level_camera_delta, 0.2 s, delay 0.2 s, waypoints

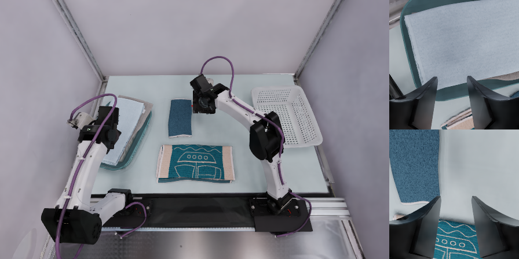R 21 822 592, -12 84 53, 99 11 5, 47. L -363 749 395, -57 73 39, 44 -13 89, 46. Camera 943, -1 86 51, 100 2 0

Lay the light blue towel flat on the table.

R439540519503506502499 L449508457501477503499
